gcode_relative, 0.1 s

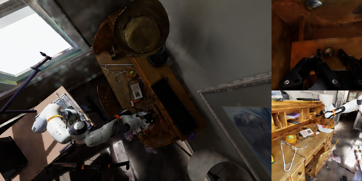R 697 -606 200, 75 -35 -56, 43 90 1, 41. Camera 595 -426 1302, 10 12 -99, 74 -67 0

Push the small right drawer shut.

G91 G1 X3.7 Y-0.6 Z0.3 A0.0 B0.0 C0.0 S40.6
